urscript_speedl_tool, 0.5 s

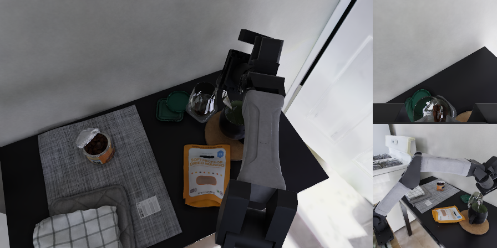R 102 600 454, -26 61 75, 93 37 2, 28. Camera 780, 0 88 48, 100 0 0

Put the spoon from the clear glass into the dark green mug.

speedl(in_tool([-0.003, 0.000, 0.030, -0.05, 0.00, 0.04]), a=5)
rq_move(159)
